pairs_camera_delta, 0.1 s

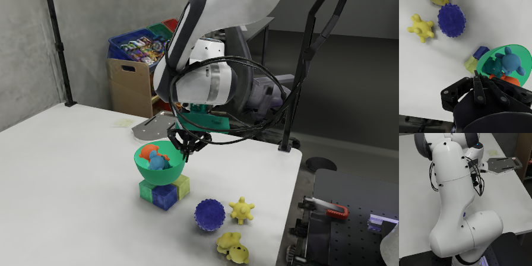R -41 71 894, -18 85 49, -98 -11 -18, 3. Camera 644, 0 -87 -49

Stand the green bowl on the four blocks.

position x=+3 y=-1 z=+14 rotation rx=-1.1 ry=-1.4 rz=-0.6 grip=-3
